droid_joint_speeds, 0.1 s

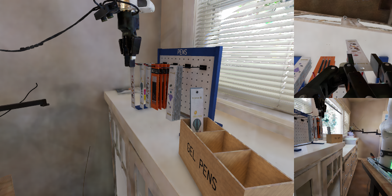R joints -7 -7 9 -108 0 101 15, 525 19 235, -1 0 -100, 21 98 0, 33. Camera 163 -463 272, 66 70 -27, 73 -68 0

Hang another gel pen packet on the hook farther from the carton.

[-0.01, 0.12, 0.00, 0.15, -0.01, -0.02, 0.00, 0.79]
